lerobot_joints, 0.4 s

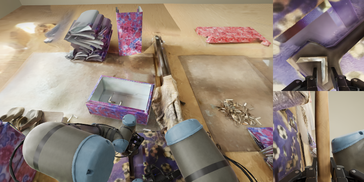R joints 16 -119 -127 -113 84 100, 128 -204 139, 38 -92 0, -16 -7 98, 27. L joints -111 -103 -136 -40 91 104, 289 96 30, -16 5 -99, -80 57 16, 30. Camera -80 52 1005, 68 -2 -73, -3 -100 0
{"right_j1.pos": 15.6, "right_j2.pos": -119.3, "right_j3.pos": -127.0, "right_j4.pos": -112.6, "right_j5.pos": 84.4, "right_j6.pos": 99.7, "right_grip.pos": 31, "left_j1.pos": -110.6, "left_j2.pos": -103.2, "left_j3.pos": -135.6, "left_j4.pos": -39.6, "left_j5.pos": 90.9, "left_j6.pos": 104.4, "left_grip.pos": 35}

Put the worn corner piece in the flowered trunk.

{"right_j1.pos": 15.6, "right_j2.pos": -119.3, "right_j3.pos": -127.0, "right_j4.pos": -112.6, "right_j5.pos": 84.4, "right_j6.pos": 99.7, "right_grip.pos": 0, "left_j1.pos": -110.5, "left_j2.pos": -103.3, "left_j3.pos": -135.5, "left_j4.pos": -39.9, "left_j5.pos": 90.7, "left_j6.pos": 104.5, "left_grip.pos": 0}
